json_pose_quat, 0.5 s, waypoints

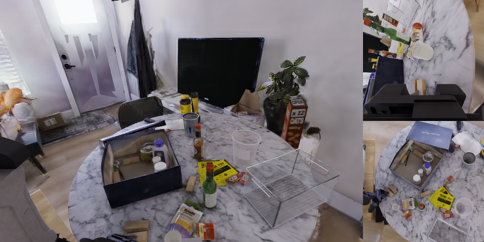R 251 -107 21, 82 -6 -57, -54 -40 -74, 20. Camera 131 -427 554, 67 58 -45, 63 -78 -6
{"arm": {"position": [0.251, -0.107, 0.021], "rotation": [0.230, -0.734, 0.495, -0.404], "gripper": 0.020}}

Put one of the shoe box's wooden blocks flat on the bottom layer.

{"arm": {"position": [0.257, -0.096, 0.040], "rotation": [0.229, -0.739, 0.481, -0.411], "gripper": 0.022}}
